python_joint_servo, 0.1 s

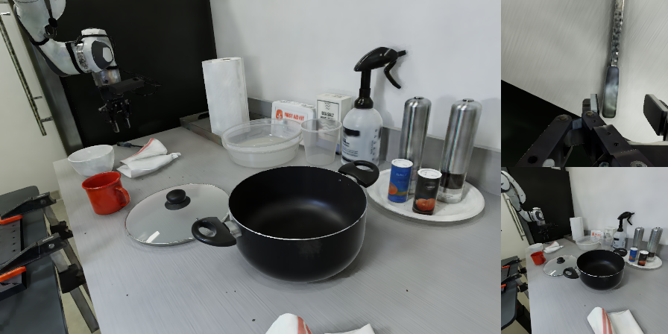R joints 32 53 17 -84 -20 133 -60, 495 518 81, 0 0 -100, -90 -44 0, 49. Camera 257 -673 390, 51 74 -43, 79 -60 -10
arm.servo_j([0.559, 0.928, 0.304, -1.458, -0.354, 2.324, -1.039])
arm.gripper.move(0.049)

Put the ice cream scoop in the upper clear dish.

arm.servo_j([0.578, 1.000, 0.276, -1.429, -0.356, 2.371, -0.999])
arm.gripper.move(0.044)
